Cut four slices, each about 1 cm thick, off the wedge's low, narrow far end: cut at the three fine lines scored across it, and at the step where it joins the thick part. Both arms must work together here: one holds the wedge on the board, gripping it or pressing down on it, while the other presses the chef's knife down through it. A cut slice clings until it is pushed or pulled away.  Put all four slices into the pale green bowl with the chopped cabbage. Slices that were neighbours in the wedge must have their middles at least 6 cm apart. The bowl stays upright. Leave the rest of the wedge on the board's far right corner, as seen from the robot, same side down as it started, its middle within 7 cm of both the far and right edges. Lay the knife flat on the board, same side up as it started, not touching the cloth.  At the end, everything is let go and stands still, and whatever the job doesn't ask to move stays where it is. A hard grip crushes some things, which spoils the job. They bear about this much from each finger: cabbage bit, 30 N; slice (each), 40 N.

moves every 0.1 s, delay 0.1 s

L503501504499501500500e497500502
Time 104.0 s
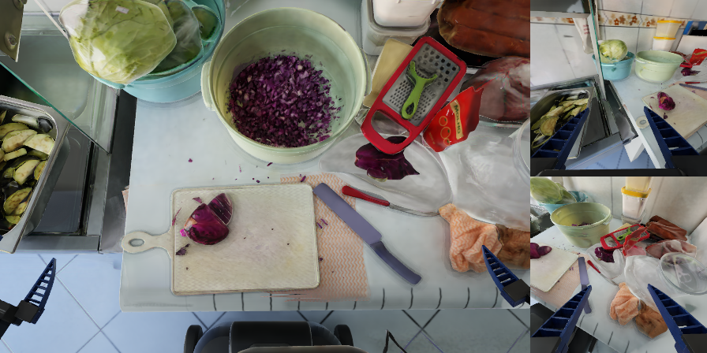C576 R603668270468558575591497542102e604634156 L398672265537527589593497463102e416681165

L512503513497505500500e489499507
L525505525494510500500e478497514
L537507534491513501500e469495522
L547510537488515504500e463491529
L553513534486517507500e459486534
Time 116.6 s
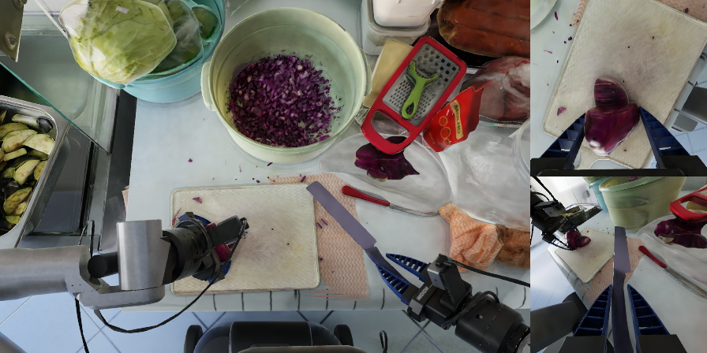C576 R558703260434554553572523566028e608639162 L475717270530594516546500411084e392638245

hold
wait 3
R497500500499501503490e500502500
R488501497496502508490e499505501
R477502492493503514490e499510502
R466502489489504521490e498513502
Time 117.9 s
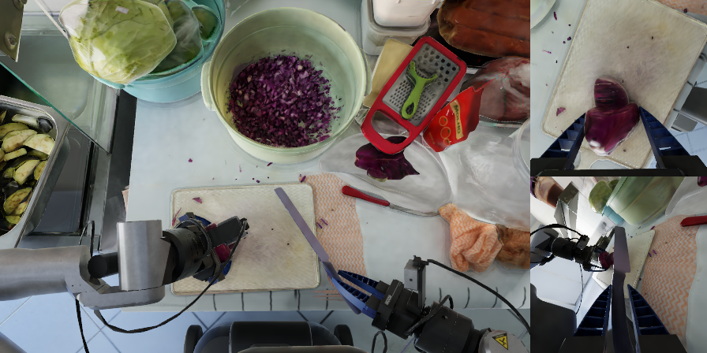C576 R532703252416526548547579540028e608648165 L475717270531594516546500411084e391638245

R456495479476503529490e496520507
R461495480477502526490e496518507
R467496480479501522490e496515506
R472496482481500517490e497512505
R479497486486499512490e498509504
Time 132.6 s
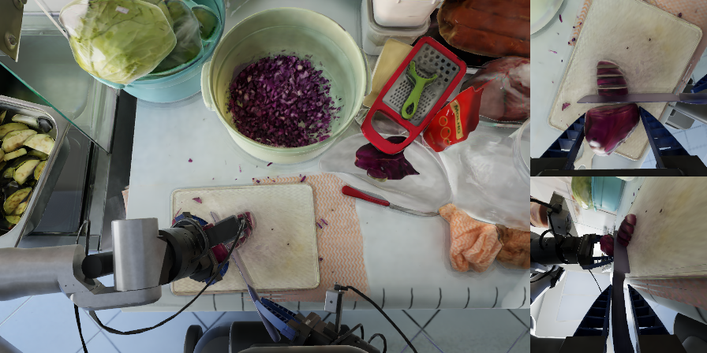C576 R496710240417521552531594511028e602663167 L474713269529594515547499412084e391635245

L503490501
L503491500
L503492501
L503493501
L503493501
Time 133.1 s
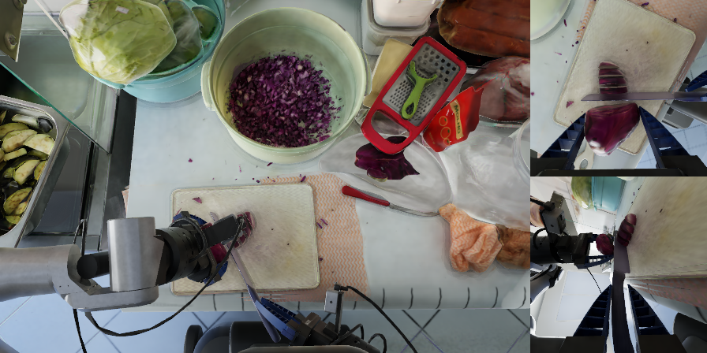C576 R496710240417521552531594511028e602663167 L473710269529594515547500412084e391633245

L503493500
L503493501
L503493501
L503494501
L503495501
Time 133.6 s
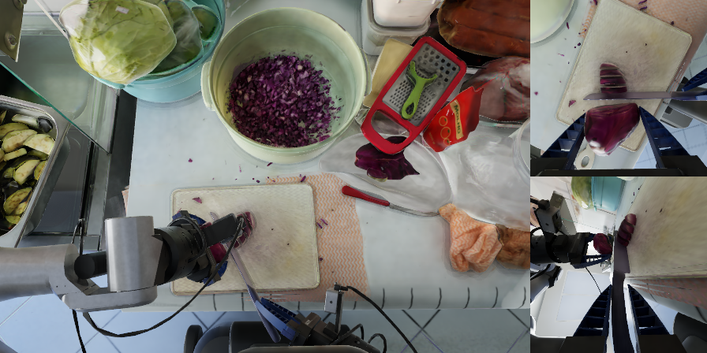C576 R496710240417521552531594511028e602663167 L473708269530594515547500412084e391632245

L503494500
L502493500
L503493501
L503494501
L503494501
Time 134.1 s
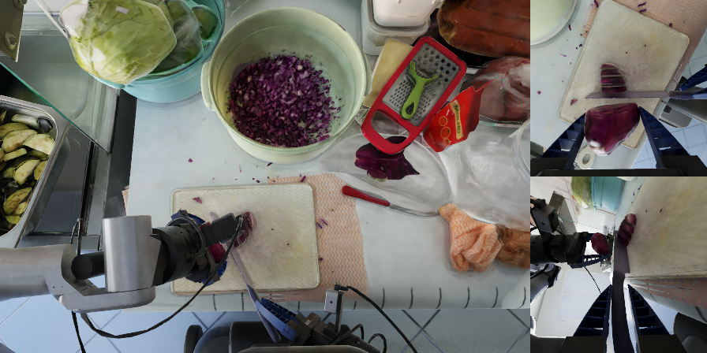C576 R496710240417521552531594511028e602663167 L473706269529594515547500412084e390631245

L503494500
L503495500
L503496501
L503497501
L503497501
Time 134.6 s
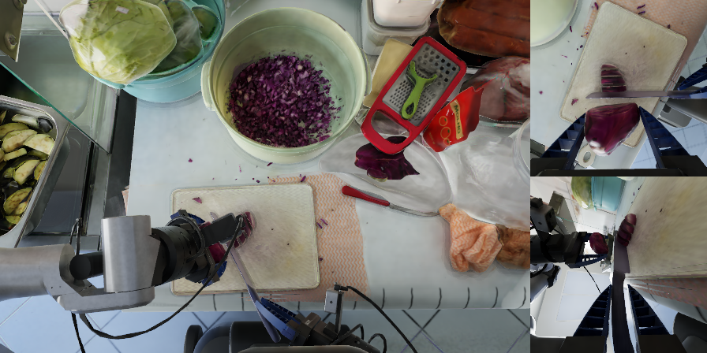C576 R496710240417521552531594511028e602663167 L473705269530594515547500412084e390630244

L503497501
L503497501
L502498500
L502499500
hold
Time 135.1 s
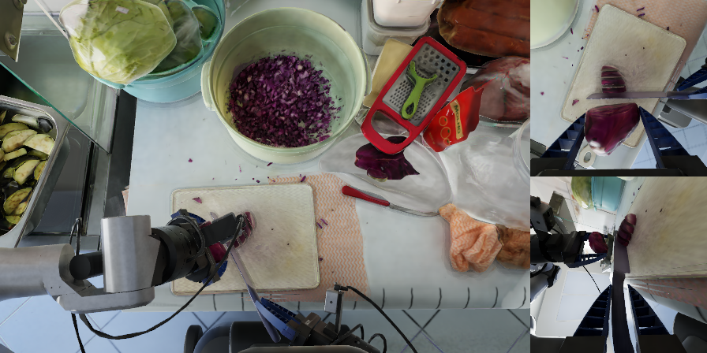C576 R496710240417521552531594511028e603662168 L474705270530594515546500411084e391630245

hold
R501500500504496494490 L505500503
R502501500508493488490 L510500505500498500490
R502500501510491487490 L512500506
R502499500510490487490 L512500506500499500490
R502499501510490487490 L511501507500498500490
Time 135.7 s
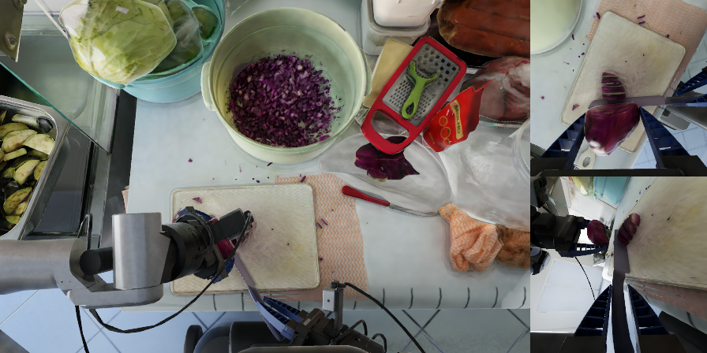C576 R497711240417530547545586523028e610660179 L478704271530594516548500412084e394632249

R501498502510489488490 L511501507
R501498504510487491490 L511501507500498500490
R502499507511485493490 L511500507
R503500509511485494490 L511500507500498501490e512495512
R504501510511485494490 L511501507e513493512
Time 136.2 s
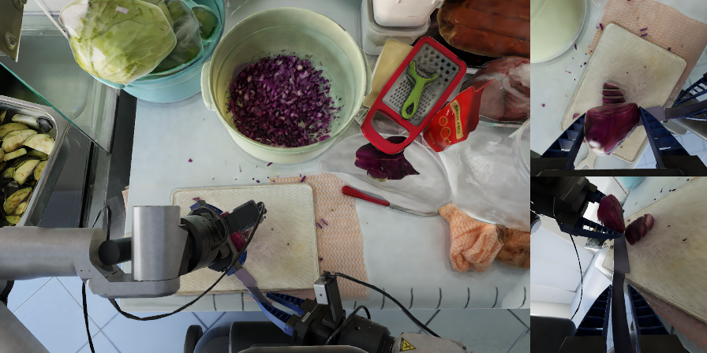C576 R498711241414538535551572548028e619654205 L484704275530594517551500414083e399634254

R505502511511485493490 L512501507500498500490
R505502511512485493490 L512500506
R504501511512484494490 L511500506500498500490
R504502511511485494490 L511501507
R505502512511485493490 L511501507500498501490e513493510
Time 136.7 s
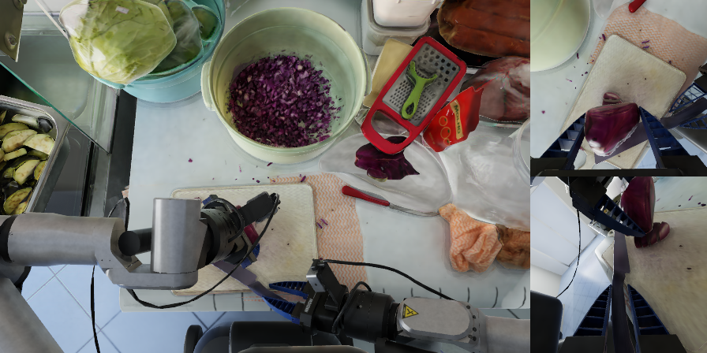C576 R501712245412543518542555572028e620645224 L490704278529594518554499416083e405633259

R505501511511485493490 L511500507e513491510
R505501512513486494490 L511500507501498500490
R504501511513487495490 L511501507
R504501510514488496490 L512501506500498500490
R504501509516488498490 L511500507
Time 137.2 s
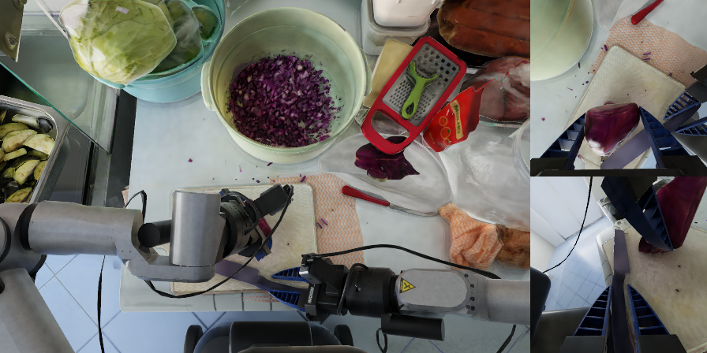C576 R503713249414550506526534590028e617635237 L496704281529594520557500418083e412631263

R504502508515489499490 L511500507500498500490e514492508
R504502509515490498490 L511501507e514491507
R504502508515490498490 L511501506500498501490
R503501508515489499490 L511501506
R503502508513491499490 L511501506500498500490
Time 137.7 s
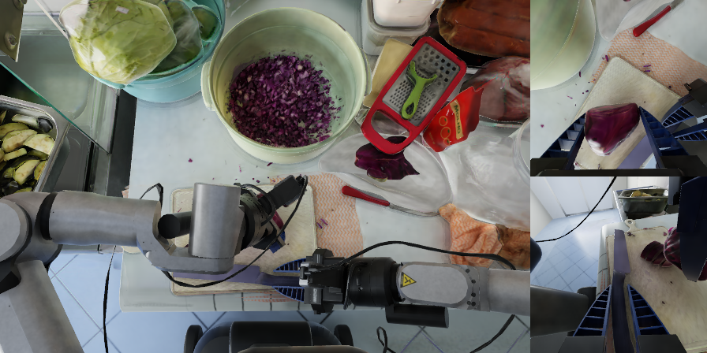C576 R505713252415553502506507600028e616633238 L502704285528594521560500420083e419629267

R503503507511493499490 L511501507
R501506504506496499490 L511500507500498501490e514495506
R500508503 L511500507e515493506
R499505501500500500518 L512500507500498500490
R500501501500500500518 L511501506
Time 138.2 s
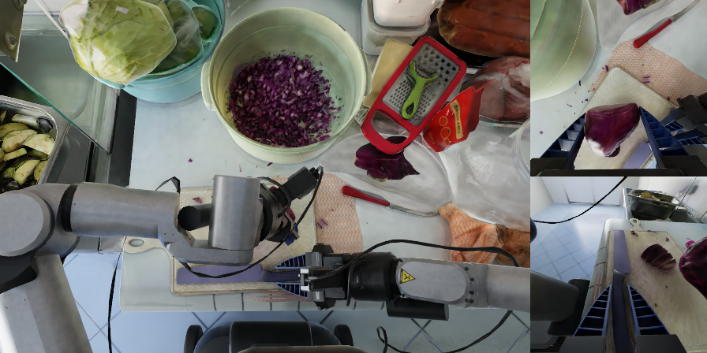C576 R506716253416554501498494600029e616634238 L508704288527594521562500422083e425629269

R501496501500500500514 L511501506500498500490
R503492500 L511501506500498500490
R504490500 L511501506500498501490
R504490500 L511501507500497501490
R505491499500500500505 L510503506
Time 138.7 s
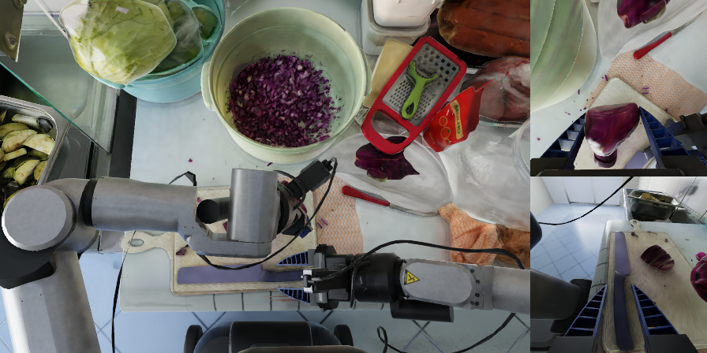C576 R507713253416554501498495600044e617632237 L514704291526594522565500424083e431629271

R506492497500500500505 L508505505e510497502
R508494495500500500509 L505509503e508499501
R509494494500500500507 L504512502
R509494495500501500509 L503514502
R509494495500501500506 L503514502
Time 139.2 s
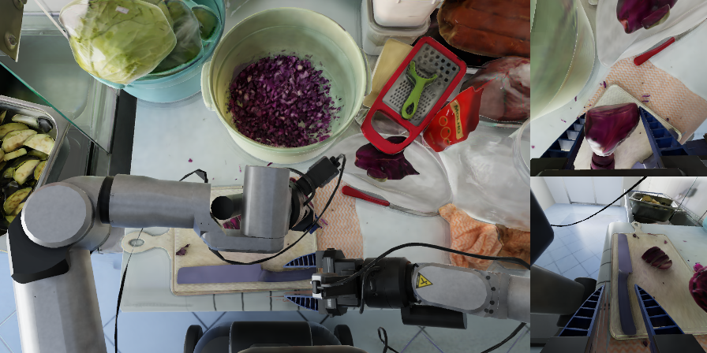C576 R511710250416554501497494600056e620628232 L517708293526594523566500425083e436630272

R508493495500500500509 L503514502
R506491496500500500507 L503514501
R504489498500500500510 L502514501
R503488498500500500507 L502514501
R503488499500500500510 L502512500
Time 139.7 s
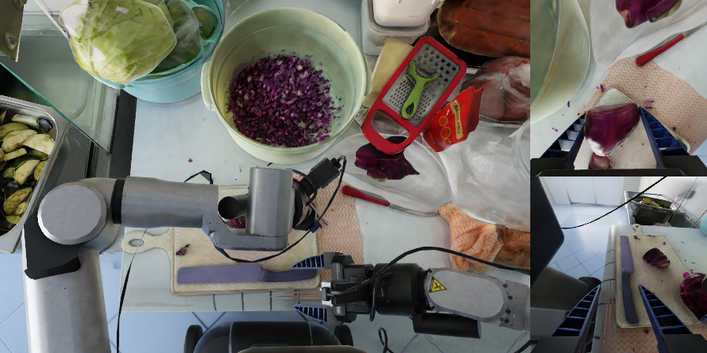C576 R514705248416554501497494600070e621623227 L519714294526594523566500425083e438633272

R503488499500500500507 L501510499
R502493500 L500506500500499500515e499509499
R501498500 L500503500500499500515e499508499
L500502499499500500512
hold
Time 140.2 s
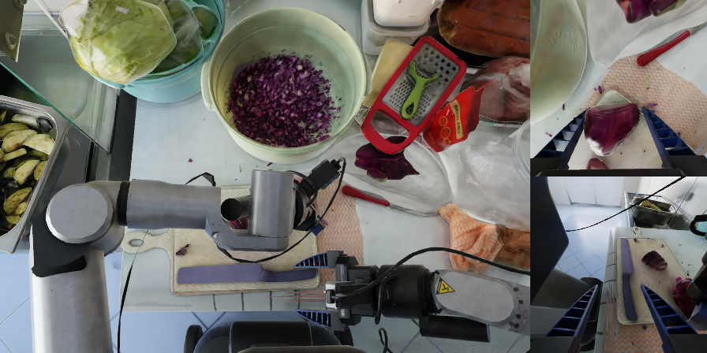C576 R515702247416554501497494600078e622620224 L519717294526594523566500425096e439637272

hold
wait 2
L499499500
L499496500
L500492500
L500488501
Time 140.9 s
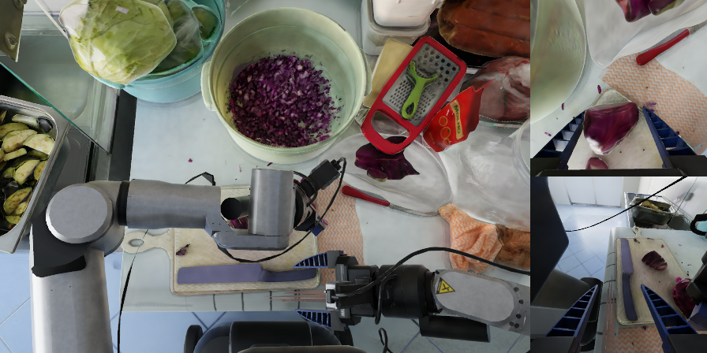C576 R515702247416554501497494600078e622620224 L519716294526594522566500425097e439636272

L499486501
L499486501
L499491501
L500492501
L499491501
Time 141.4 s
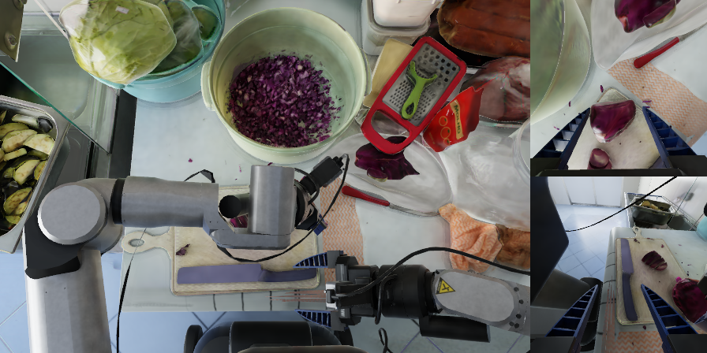C576 R515702247416554501497494600078e622620224 L519711294526594522566500425097e438633272

L500490501
L499491501
L499492501
L499492501
L499493501
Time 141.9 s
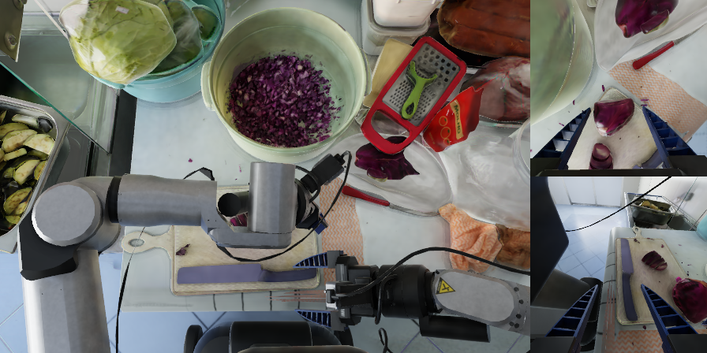C576 R515702247416554501497494600078e622620224 L519707294526594522566500425097e438631272

L499493501
L499494501
L500494501e500490500
L499495501e500489500
L499495501
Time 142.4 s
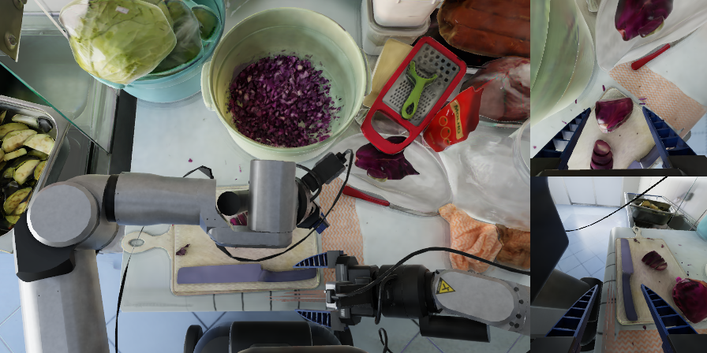C576 R515702247416554501497494600078e622620224 L520704294526594522566500425097e438629272

L499496501
L499497501
L499496501
L499496501
L499495501
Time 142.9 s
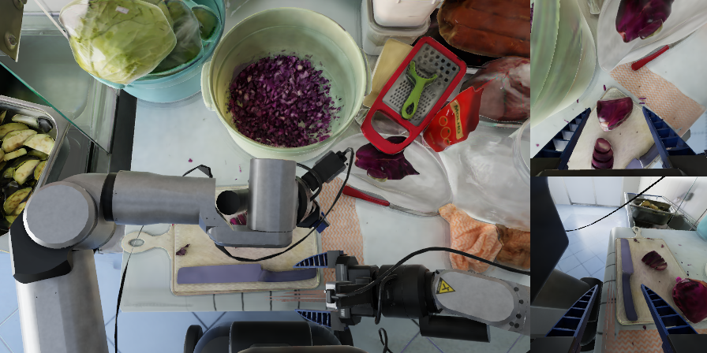C576 R515702247416554501497494600078e622620224 L519703294526594522566500425097e438627272

L499495501
L500495501
L499496500
L499496501e500491499
L499496501e500491499
